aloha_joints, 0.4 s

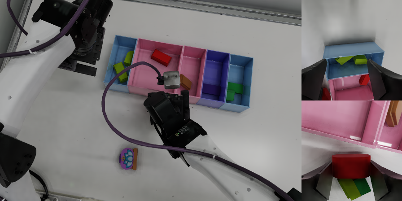R joints 46 115 71 -11 23 24, 353 -9 30, 64 11 -76, 24 -97 5, 63. L joints -14 122 116 -77 -23 -103, 443 229 145, 19 35 -92, 98 -3 19, 76. Camera 187 21 746, 25 4 -97, 17 -99 0
[-0.247, 2.133, 2.019, -1.345, -0.406, -1.802, 0.86, 0.803, 2.012, 1.234, -0.186, 0.395, 0.426, 0.71]

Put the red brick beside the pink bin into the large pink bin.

[-0.247, 2.133, 2.019, -1.345, -0.406, -1.802, 0.86, 0.784, 1.954, 1.580, -0.535, 0.269, 0.287, 0.24]
